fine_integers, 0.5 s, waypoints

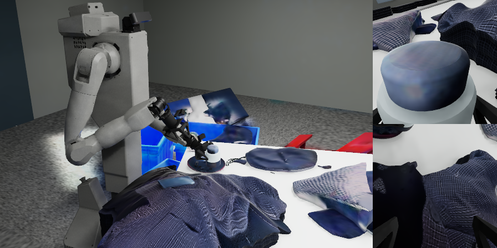R 386 -59 326, 49 31 -82, 86 -32 40, 83. L 467 205 121, 88 -45 -16, -48 -86 -16, 83. Camera 962 -1594 994, -32 88 -34, 94 34 0
38577,-5874,32630,23274,17958,9330,8278,46687,20496,12069,21379,-7133,18902,8307

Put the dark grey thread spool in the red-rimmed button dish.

43827,7674,28667,20696,22932,6140,8273,47330,19290,13466,20980,-7765,19148,7226
